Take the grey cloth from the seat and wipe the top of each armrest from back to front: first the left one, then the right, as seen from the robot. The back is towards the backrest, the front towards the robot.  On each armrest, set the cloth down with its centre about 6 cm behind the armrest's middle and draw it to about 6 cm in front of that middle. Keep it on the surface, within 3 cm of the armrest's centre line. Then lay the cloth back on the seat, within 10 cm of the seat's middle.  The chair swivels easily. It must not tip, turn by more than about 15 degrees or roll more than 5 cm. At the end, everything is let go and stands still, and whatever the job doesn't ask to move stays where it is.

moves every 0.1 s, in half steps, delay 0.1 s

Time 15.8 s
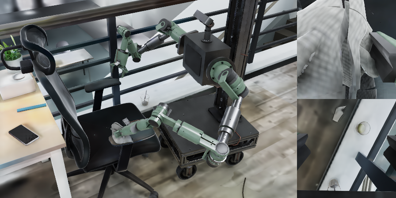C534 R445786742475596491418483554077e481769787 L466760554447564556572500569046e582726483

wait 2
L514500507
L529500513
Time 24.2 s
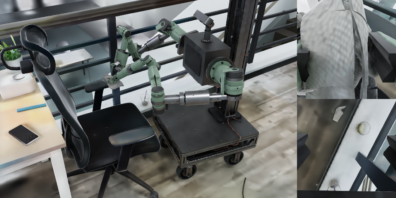C534 R445786742475596491418483554077e481769787 L442752667427562530538500593045e517710566

L512532379498478499500
L509554388499480497500
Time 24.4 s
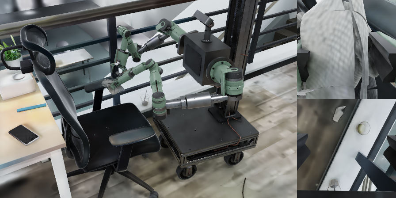C534 R445786742475596491418483554077e481769787 L444755650425562522528499596045e519714556

L509574399499480497500e526570448
L507594415499480497500e530582464
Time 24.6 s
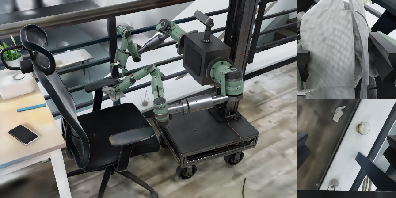C534 R445786742475596491418483554077e481769787 L444763639424563516520500598045e521720550

L508610431499482497500
L505612440499484497500
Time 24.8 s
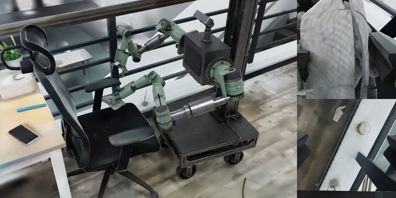C534 R445786742475596491418483554077e481769787 L445771633424563512515499599045e524726547

L505618446499486497500
L505614457499488497500
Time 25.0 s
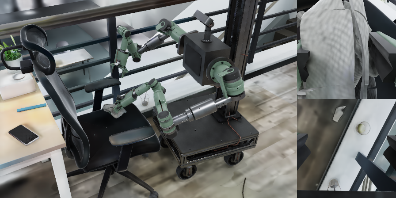C534 R445786742475596491418483554077e481769787 L445784628424564508509499600045e527734546

L505608470501490498500e537572499
L502580484e531556503
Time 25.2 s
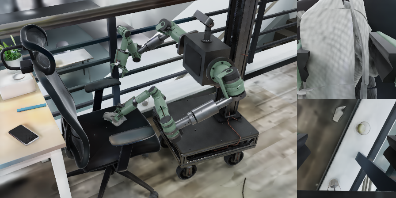C534 R445786742475596491418483554077e481769787 L446796623424565504505500600045e530740545

L501556496
L500534500
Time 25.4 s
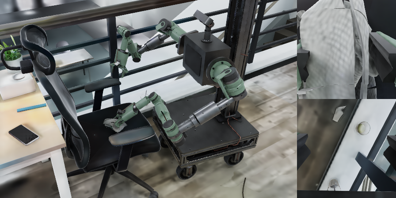C534 R445786742475596491418483554077e481769787 L446804621424565503503500600045e533746545

L500522500
L500512500
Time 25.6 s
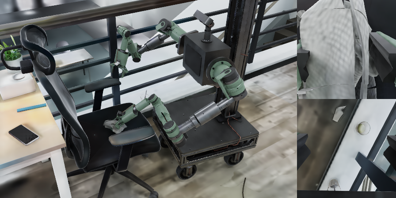C534 R445786742475596491418483554077e481769787 L446807621424565503503499600045e534747545

hold
hold
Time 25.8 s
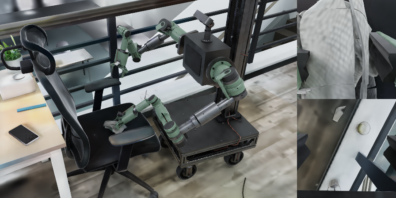C534 R445786742475596491418483554077e481769787 L446807621424565503503499600045e534748545

hold
L498500499499500502531
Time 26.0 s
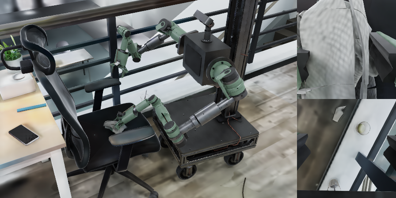C534 R445786742475596491418483554077e481769787 L446807621424565503503499600045e535748545

L498500499500500500531
L500500500500500500524
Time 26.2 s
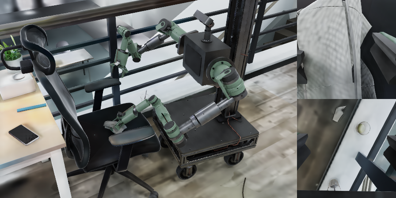C534 R445786742475596491418483554077e481769787 L446808621424565503503500600060e535748545

L500498500499500502507
hold
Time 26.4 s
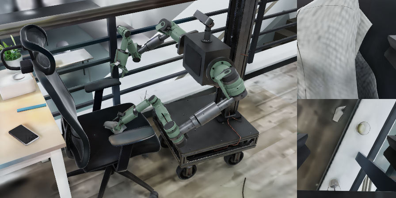C534 R445786742475596491418483554077e481769787 L446808621424565503503500600076e535748545

hold
hold
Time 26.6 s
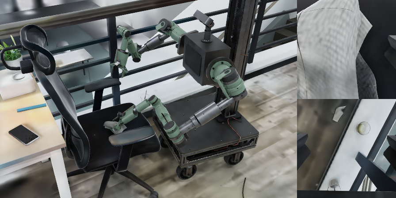C534 R445786742475596491418483554077e481769787 L446808621424564503503500600076e535748545

L500482500
L500464500
L506432500
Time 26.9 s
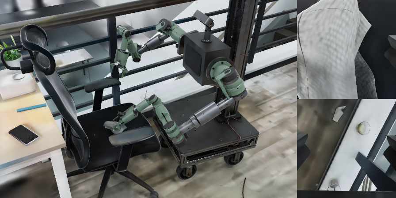C534 R445786742475596491418483554077e481769787 L446805622424565503503500600076e534746545

L515406499
L530396498
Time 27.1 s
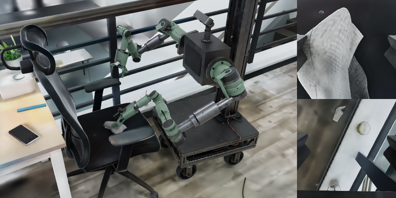C534 R445786742475596491418483554077e481769787 L448798622424565503504500600076e532744545

L547398500
L537430499
